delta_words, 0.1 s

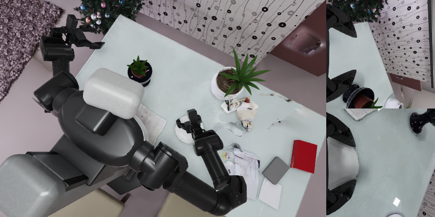R 146 1199 222, -15 81 56, 97 0 26, 92. L -350 966 646, 68 59 44, 53 2 -84, 92. Camera 1199, 0 97 22, 100 0 0

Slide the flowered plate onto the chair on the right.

R right 1 down 2 near 16 tipaway 0
